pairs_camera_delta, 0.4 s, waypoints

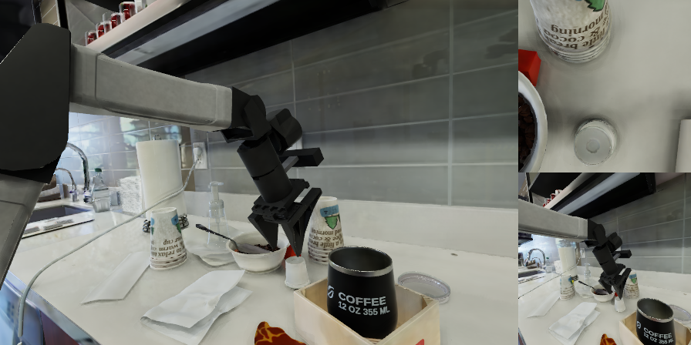R 46 135 464, 44 82 38, 66 0 -75, 58. Camera 272, -7 -99 -9

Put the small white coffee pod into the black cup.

position x=+21 y=+22 z=+34 rotation rx=+1.2 ry=-0.9 rz=+0.4 grip=-1
